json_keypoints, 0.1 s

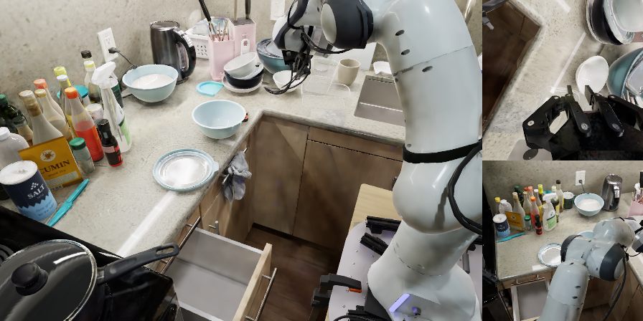R 458 -654 131, 27 -35 -90, 52 -73 44, 30. Camera 167 482 674, 32 -69 -65, -91 -42 0
{"arm": {"points": [425.6, -611.2, 238.5, 444.5, -635.3, 119.8, 470.7, -672.1, 142.2]}}

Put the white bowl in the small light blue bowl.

{"arm": {"points": [436.6, -632.6, 219.9, 455.5, -658.4, 101.6, 480.9, -695.2, 124.3]}}
